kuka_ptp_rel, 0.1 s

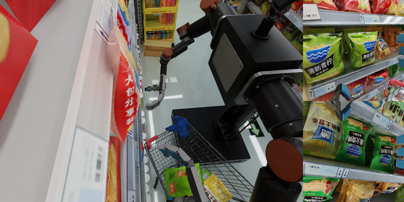R joints 130 -68 -141 -72 -64 -46 10, 455 -186 -380, 99 -10 -9, -13 -93 -33, 138, tips -101 -36 149, -161 -197 130, -134 -217 126, -103 -234 125. L joints -96 -55 -128 92 -118 -122 -41, 415 459 -142, 95 3 -33, 14 -94 32, 144, tips -105 36 147, -157 205 127, -127 222 126, -94 234 127. Camera 484 542 583, -5 -56 -83, -100 9 0

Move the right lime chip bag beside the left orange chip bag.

R: GRIP(140.0)
L: PTP_REL {A1 0.23, A2 -0.69, A3 4.22, A4 1.54, A5 2.24, A6 4.96, A7 4.36}
L: GRIP(144.5)
